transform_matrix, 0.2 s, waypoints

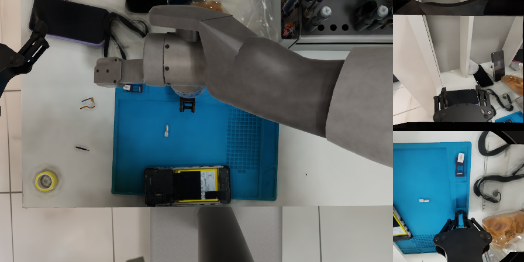R 380 78 15, 0 0 -100, 100 -5 0, 10. L 463 326 160, 92 -26 -29, -26 -96 4, 72. Camera 306 60 618, -1 1 -100, -1 -100 -1
right matrix: 0.046 0.999 -0.002 0.380 0.999 -0.046 -0.001 0.078 -0.001 -0.002 -1.000 0.015; gripper: 0.010
left matrix: 0.285 -0.260 0.922 0.463 -0.038 -0.965 -0.260 0.326 0.958 0.039 -0.285 0.160; gripper: 0.072

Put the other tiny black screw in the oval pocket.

right matrix: 0.055 0.999 0.004 0.380 0.998 -0.055 0.009 0.077 0.010 0.004 -1.000 0.024; gripper: 0.011
